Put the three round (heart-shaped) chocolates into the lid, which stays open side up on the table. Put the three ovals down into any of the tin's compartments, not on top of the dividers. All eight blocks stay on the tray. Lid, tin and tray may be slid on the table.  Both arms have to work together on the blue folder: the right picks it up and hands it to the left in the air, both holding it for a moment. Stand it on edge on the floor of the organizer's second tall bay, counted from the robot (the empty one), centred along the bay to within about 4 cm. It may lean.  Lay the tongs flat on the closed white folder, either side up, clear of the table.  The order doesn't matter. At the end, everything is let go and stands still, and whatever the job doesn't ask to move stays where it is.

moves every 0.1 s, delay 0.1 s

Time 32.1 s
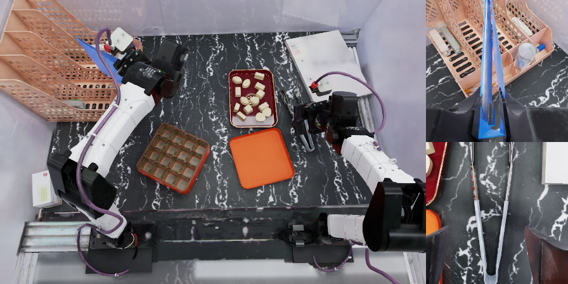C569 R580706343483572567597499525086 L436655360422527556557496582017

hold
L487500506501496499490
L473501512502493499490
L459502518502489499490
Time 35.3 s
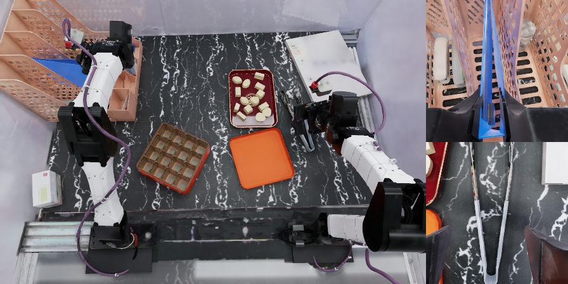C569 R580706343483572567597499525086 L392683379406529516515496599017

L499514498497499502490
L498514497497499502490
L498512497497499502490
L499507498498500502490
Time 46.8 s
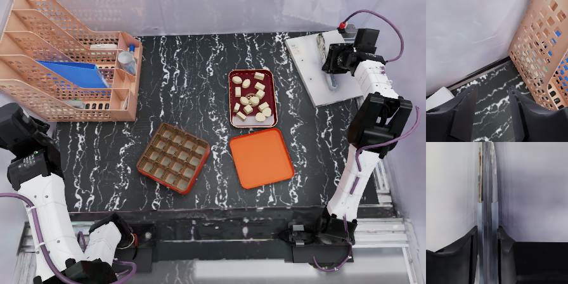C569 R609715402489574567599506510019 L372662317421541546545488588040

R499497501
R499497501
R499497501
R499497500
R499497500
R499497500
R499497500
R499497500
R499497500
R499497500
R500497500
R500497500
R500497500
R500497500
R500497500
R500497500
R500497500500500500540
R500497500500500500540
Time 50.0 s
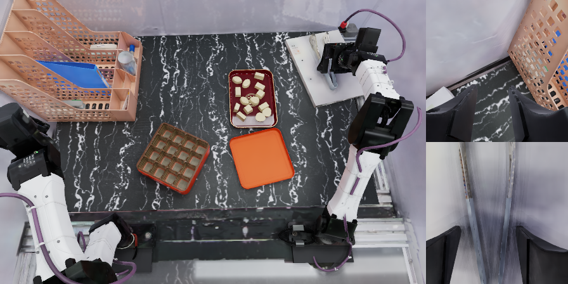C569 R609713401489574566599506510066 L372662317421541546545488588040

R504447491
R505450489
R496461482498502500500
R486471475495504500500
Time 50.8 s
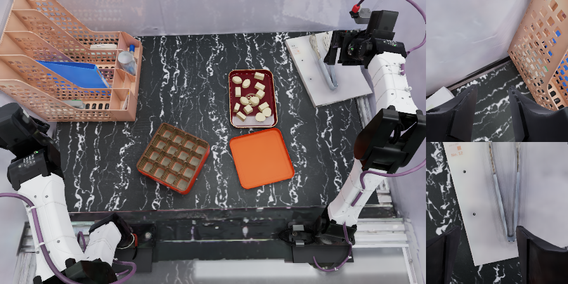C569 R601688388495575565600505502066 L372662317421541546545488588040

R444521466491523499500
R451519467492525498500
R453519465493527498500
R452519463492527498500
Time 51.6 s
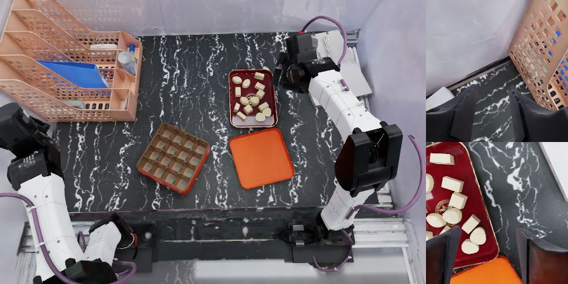C569 R559693366513584552595504471066 L372662317421541546545488588040

R472536460491519495500
R479541463493515495500
R486544468494511494500
R490540474495508494500
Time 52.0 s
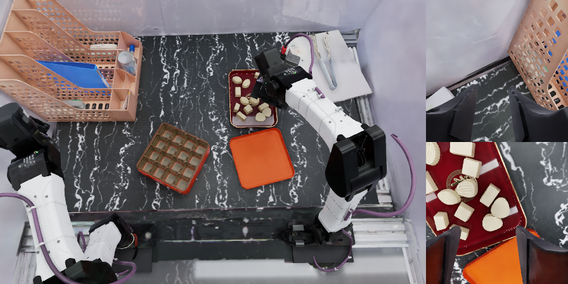C569 R546698355519587545591502459066 L372662317421541546545488588040

R494529486498506495500
R497523492500505495500
R502520496500504495500
R504518497499504495500
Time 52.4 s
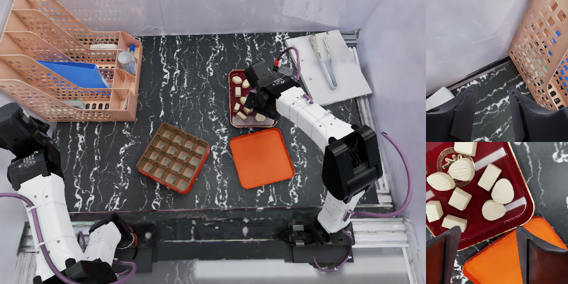C569 R542703350521588543590501456066 L372662317421541546545488588040

R505516498499503495500
R505516498499503495500
R506516497498502494500
R506516497498502494500
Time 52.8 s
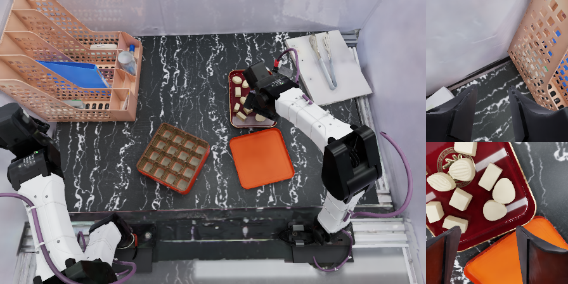C569 R542704350521588543589501454066 L372662317421541546545488588040

R505516496498502495500
R504515497497501496500
R503513497497501497500
R502507499
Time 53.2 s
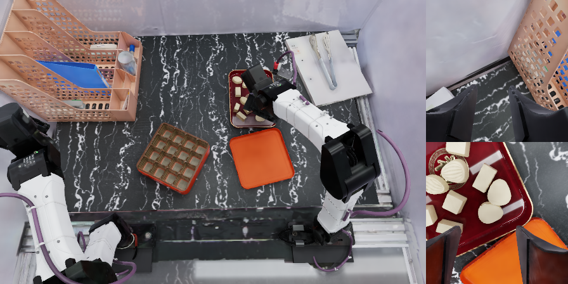C569 R543706349525587542588497453066 L372662317421541546545488588040

hold
R500498500
R499498500
R499498500
R499498500
R499498500
R499498500
R499498500
R499498500
R499498500
R499498500
R500498500
R500498500
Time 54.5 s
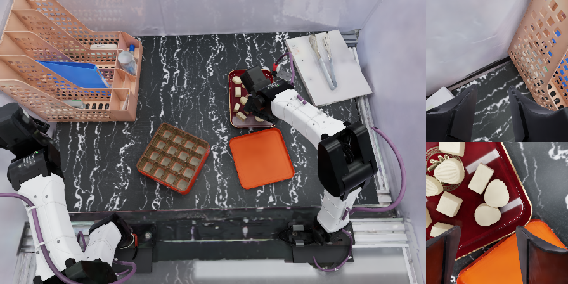C569 R543708349526587541588496453066 L372662317421541546545488588040

R499498501
R499498501
R500504504501497501484
R502510507501494501484
R502510507501494501489
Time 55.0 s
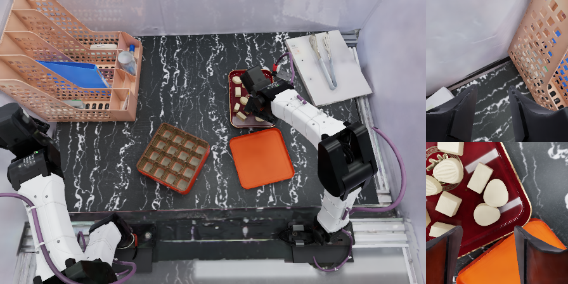C569 R543708349526587541588495453056 L372662317421541546545488588040

R502514505500495501500
R502518502499496500500
R503521501498497501500
R504523499498497500500
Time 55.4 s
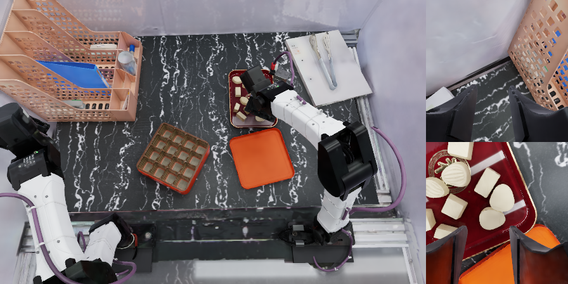C569 R543709351524586544590497456050 L372662317421541546545488588040

R504524499498498500500
R504524499498498500500
R503523500
R503522499
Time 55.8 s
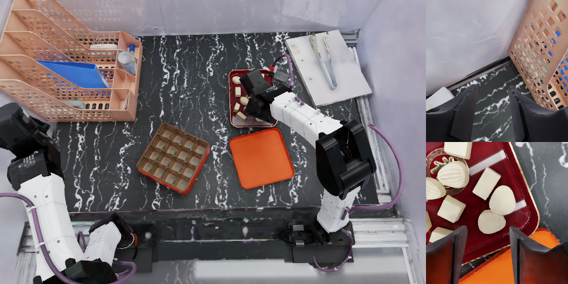C569 R543711351524586544590497457050 L372662317421541546545488588040

R504519499
R504516498497498500500
R504514499
R504514498497498500500
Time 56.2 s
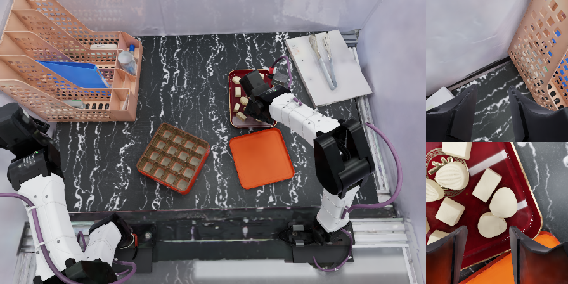C569 R543714351524586544590497457050 L372662317421541546545488588040

R504513498
R504512498
R504511498
R504509499
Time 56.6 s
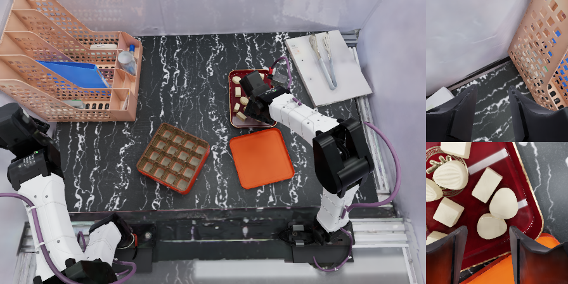C569 R543715351524587543591496458050 L372662317421541546545488588040

R501505500
hold
hold
hold
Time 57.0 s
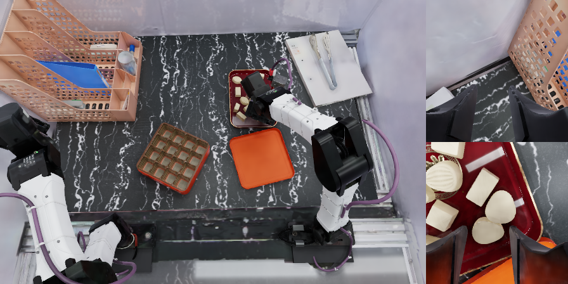C569 R544717351523588542591496459050 L372662317421541546545488588040

hold
hold
R500499499500501500473
R500499499500501500473
R500499499500501500481
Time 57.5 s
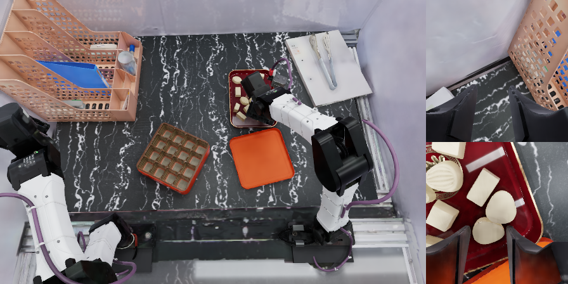C569 R544717351523588542591496459039 L372662317421541546545488588040

R500499499500501500489
R500499499500500500489
R500499499500500500489
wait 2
R501487499
R501474500
R501460499
R499447500
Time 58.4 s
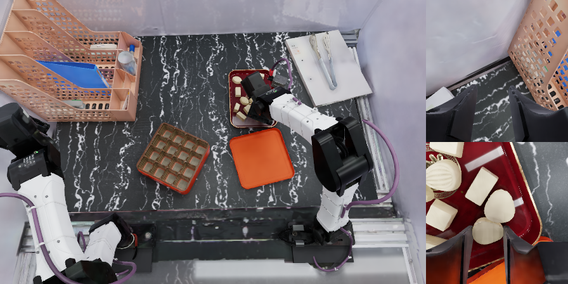C569 R544717350524588541591494459034 L372662317421541546545488588040

R499441496504498502490
R501441488505495502490
R506460466503490502490
R510481449501485501490
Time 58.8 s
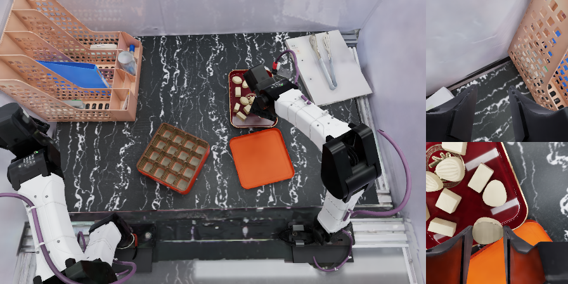C569 R545704348523587543591496459034 L372662317421541546545488588040

R511502439499481500490
R504509447501479501490
R496510471504483503490
R492512487506487503490
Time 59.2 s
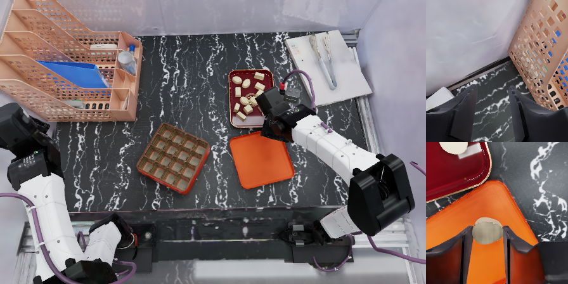C569 R552706328519589541596492472034 L372662317421541546545488588040

R489515502506492503490
R489519506505494503490
R489517509505495503490
R490519509504496503490
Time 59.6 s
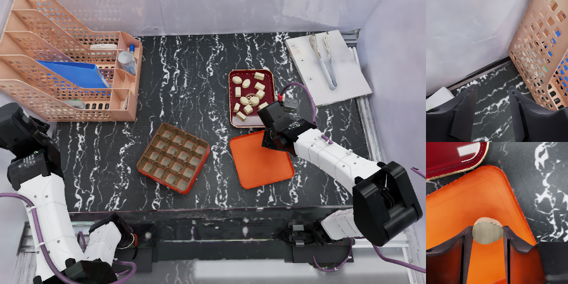C569 R552711324516589543597493477034 L372662317421541546545488588040

R491516508503496502490
R491511507503497502490
R491504508503497502490
R491501507503497502490
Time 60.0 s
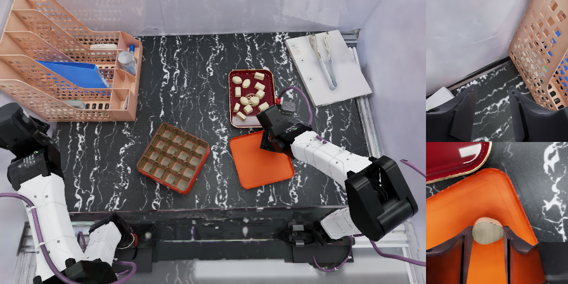C569 R552717325515588544597495478034 L372662317421541546545488588040

R492501505502497502490
R493501504502497501490
R494501503501497501490
R494501502501497501490
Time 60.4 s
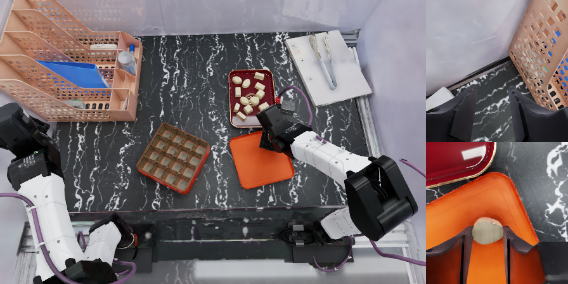C569 R551717325514588546597496478034 L372662317421541546545488588040

R495501502
R496501501
R498501501
hold
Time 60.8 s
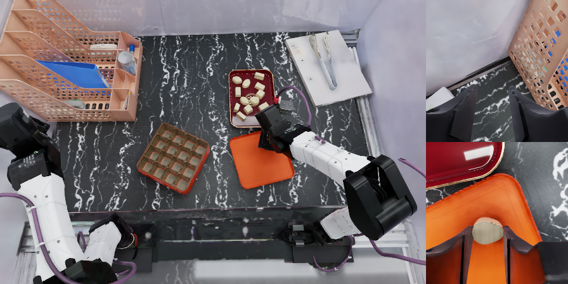C569 R550717326512587547598497480034 L372662317421541546545488588040

hold
hold
hold
R500500500500500500514
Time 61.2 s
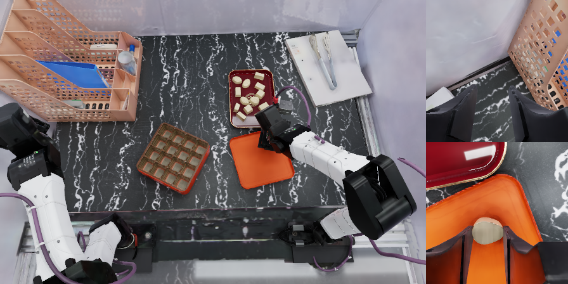C569 R550717326512587547598497481034 L372662317421541546545488588040

R500500500500500500512
R500500499500500500510
hold
hold
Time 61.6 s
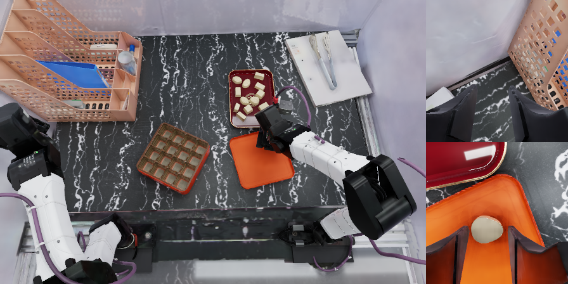C569 R550717326512587547598497481046 L372662317421541546545488588040

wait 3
R500485500
R500471501
R500457503
R497443508
R492447520505492502500
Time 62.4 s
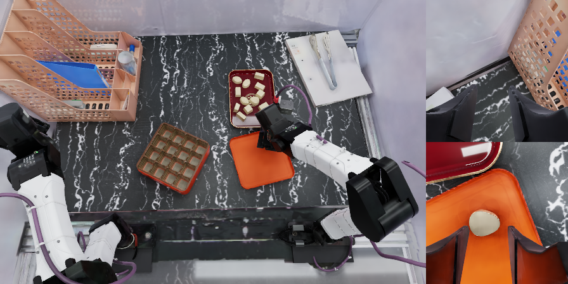C569 R550713326513588546598496481046 L372662317421541546545488588040

R491460526506483502500
R488477536506474502500
R484485548508467503500
R478486563512464506500
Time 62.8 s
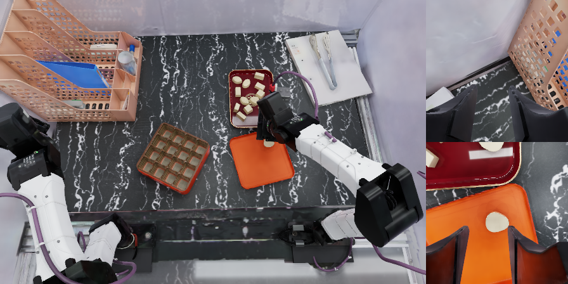C569 R547704331503587550600498497046 L372662317421541546545488588040

R473487568514461507500
R470484570516459508500
R468481571518458509500
R468479571518458509500
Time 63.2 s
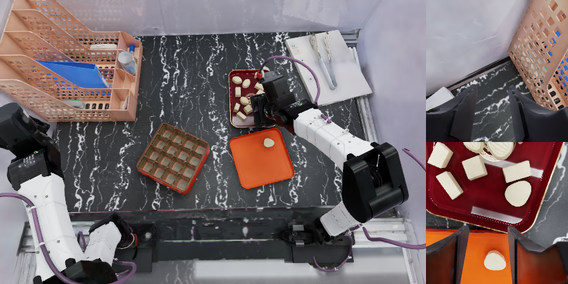C569 R542706347482584552595502530046 L372662317421541546545488588040

R469480569518458509500
R470480567518458509500
R471481564517457509500
R473483560515463509500
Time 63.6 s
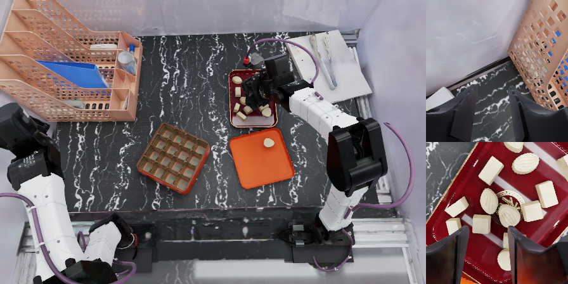C569 R535707367457576549578503563046 L372662317421541546545488588040

R476487553512469507500
R481493540507479505500
R485497531503487504500
R491496521501493503500
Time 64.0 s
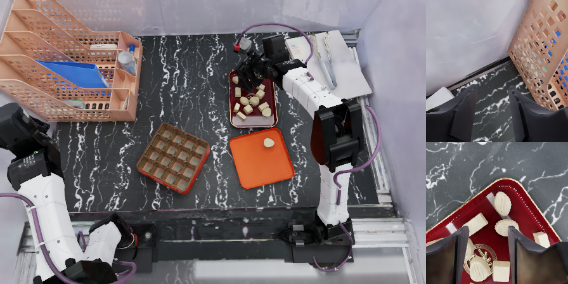C569 R528706383442568544559498581046 L372662317421541546545488588040

R495494515500496503500
R499491508500497503500
R499489505500498503500
R500488504501498503500
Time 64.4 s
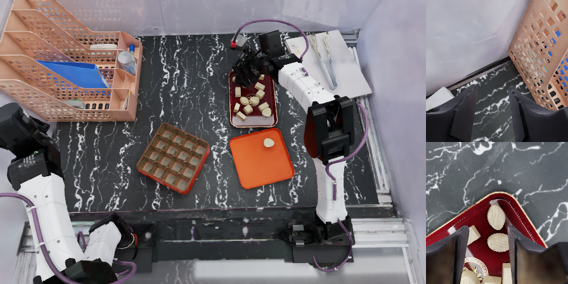C569 R525708388439568541555499583046 L372662317421541546545488588040

R501489505501498503500
R500488505501498503500
R500488505501498503500
R501490505501499503500
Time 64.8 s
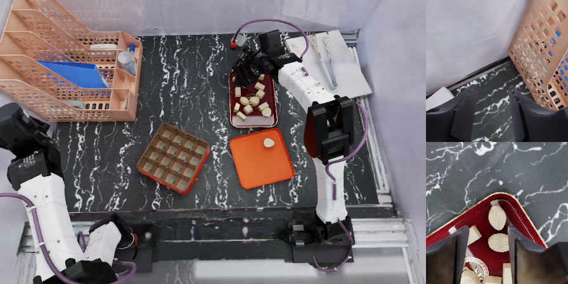C569 R525708388439568541554499584046 L372662317421541546545488588040

R503495503
R503500501
hold
hold
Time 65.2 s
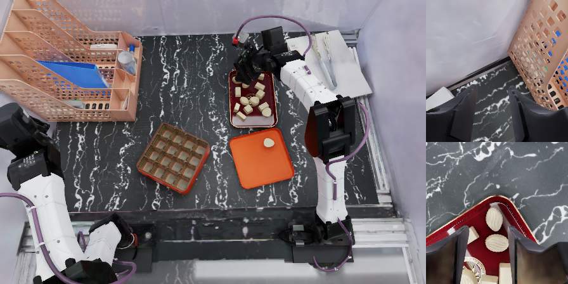C569 R525706390437566541554500584046 L372662317421541546545488588040

hold
hold
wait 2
R496505503500500500491
R493512506500500500491
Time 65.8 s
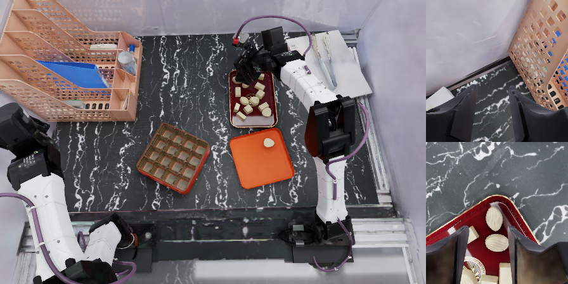C569 R525706390437566540554500584045 L372662317421541546545488588040

R493511506500500500494
R495513505
R494511504
R494507505
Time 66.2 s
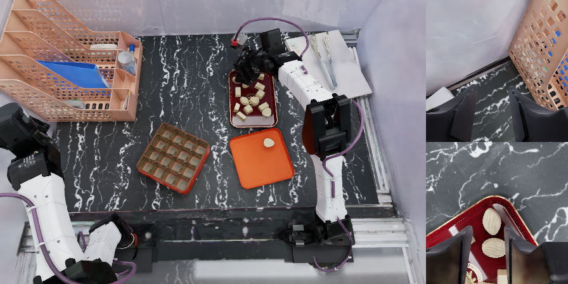C569 R525711391437567539554501584037 L372662317421541546545488588040

R494507505
R494504504503501500500
R494504504
R495507502
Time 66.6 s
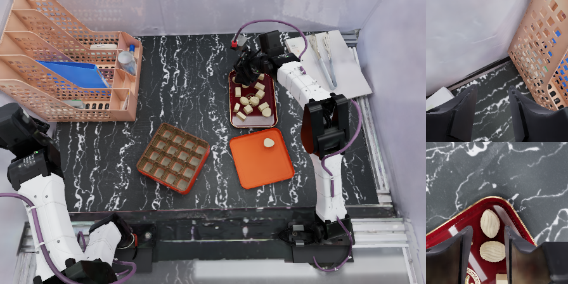C569 R525712391437567540554501584037 L372662317421541546545488588040

R495509501
R496513500
R496516498
R496517497
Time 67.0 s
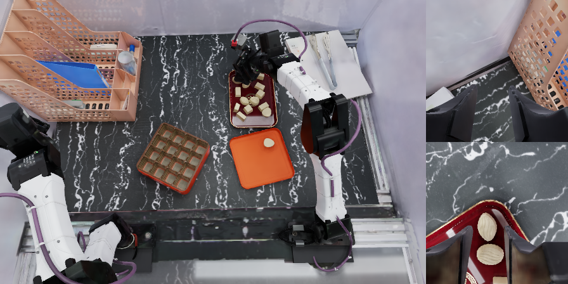C569 R525712393436565541554499584037 L372662317421541546545488588040

R497516496
R497515495
R497513495
R497513495
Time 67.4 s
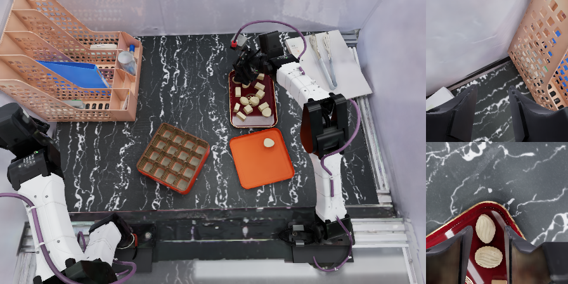C569 R525713393436565541554499584037 L372662317421541546545488588040

R497513495
R497513495
R497511495
R498507498
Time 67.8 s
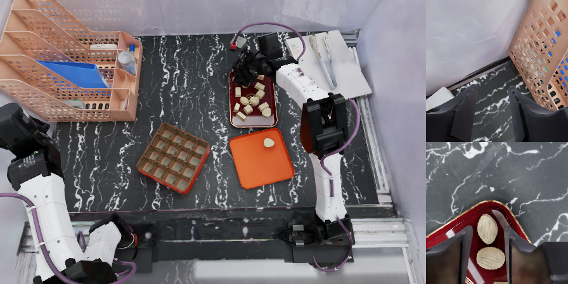C569 R524715392436566541553499585037 L372662317421541546545488588040

R500502500
R502500502
R502500501
R502500500
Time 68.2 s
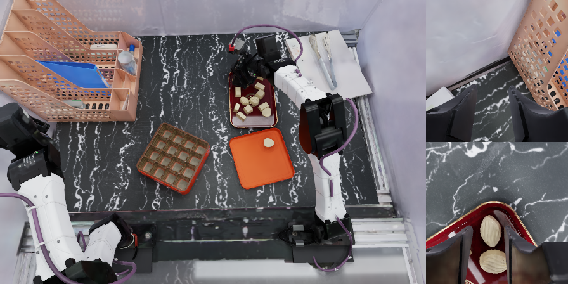C569 R523716392437566541554499584037 L372662317421541546545488588040

hold
hold
R501498500
R501498500
R501498500
R501498500
R501498500
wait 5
R500499500500499500477
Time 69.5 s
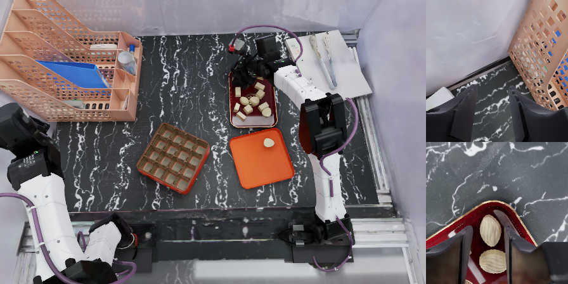C569 R523717392437566541554499584037 L372662317421541546545488588040

R500499500500499500477
R500499500500499500483
R499499500500499500491
R499499500500499501491
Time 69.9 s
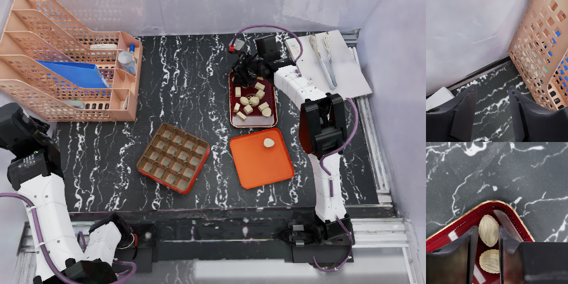C569 R523717392437566541554499584024 L372662317421541546545488588040

R499498500500499501491
R499498500
R498498500
R498483500
R498468500
R498451499
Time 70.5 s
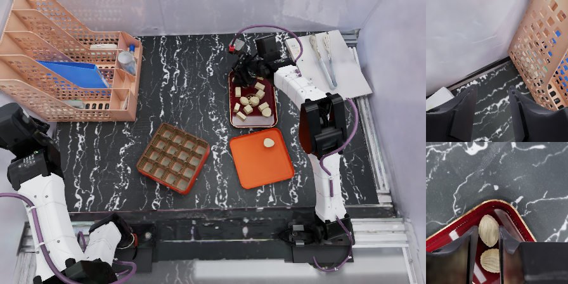C569 R523716391437567540554500584024 L372662317421541546545488588040

R497437500
R489435486502496499490
R482434473502491498490
R472446454502486496490
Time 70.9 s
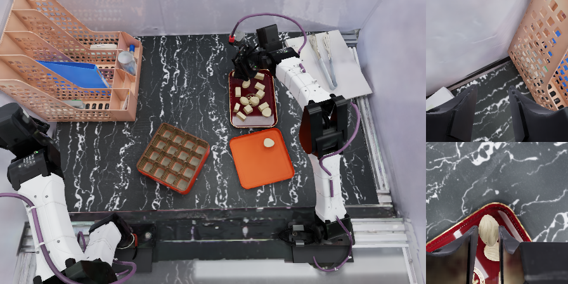C569 R523708392438568539554502584024 L372662317421541546545488588040

R460457441503481495490
R453470432502478494490
R455484427501477493490
R459493429500478492490
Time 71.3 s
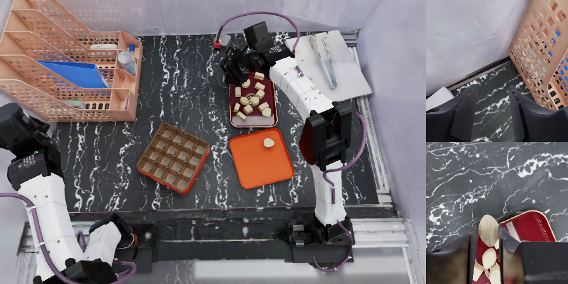C569 R511695376435570528538499592024 L372662317421541546545488588040

R463496430499478492490
R465494432500479492490
R465491433501479492490
R466491432501480492490
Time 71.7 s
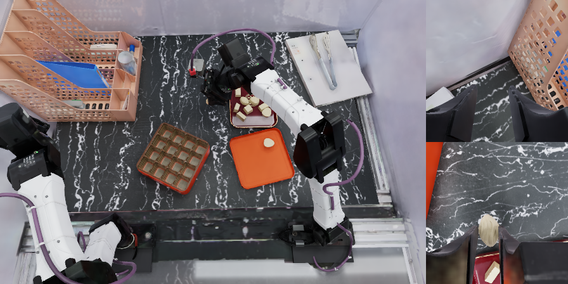C569 R497695355435575511516500599024 L372662317421541546545488588040

R467491433502480492490
R469493434502480491490
R470493435502481491490
R474496445502485492490
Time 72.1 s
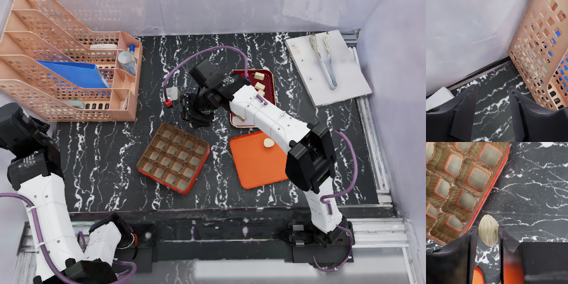C569 R486695337438579497496501600024 L372662317421541546545488588040

R476497455503489495490
R482503469504495497490
R488509478504499497490
R493510486503501498490
